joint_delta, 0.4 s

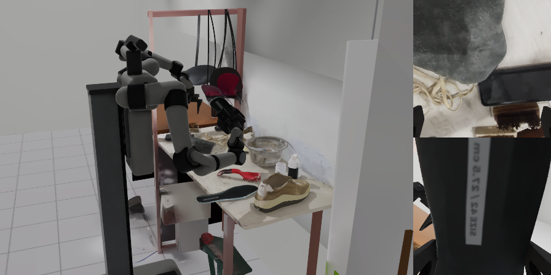R joints -2 41 -25 -109 23 -57 -45, 380 -18 313, 3 91 42, 72 -31 62, 64. L joints -23 104 -27 -116 -7 -23 -64, 357 405 200, 0 0 -100, -87 49 0, 89. Camera -363 -1632 837, 35 87 -34, 93 -37 0

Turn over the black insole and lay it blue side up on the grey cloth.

R501500500500500498504494 L488386501437625503531500
